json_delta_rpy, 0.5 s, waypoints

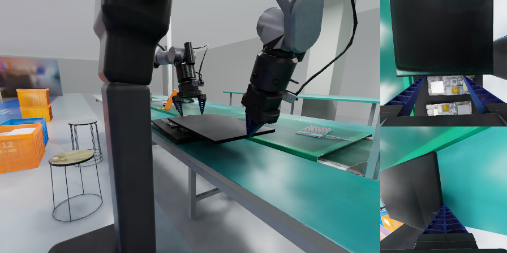R 219 -351 83, 21 39 -90, -14 -90 -42, 0. L 241 10 91, -1 -36 -93, -100 6 -1, 102. Camera -213 -724 232, 50 83 -23, 86 -52 0

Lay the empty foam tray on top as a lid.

{"right": {"position": {"x": -0.1, "y": 82.7, "z": 2.6}, "rotation": {"roll": 1.8, "pitch": 0.0, "yaw": 1.0}}, "left": {"position": {"x": -3.1, "y": 63.7, "z": 3.3}, "rotation": {"roll": 2.1, "pitch": -0.7, "yaw": -0.3}, "grip": 1.00}}
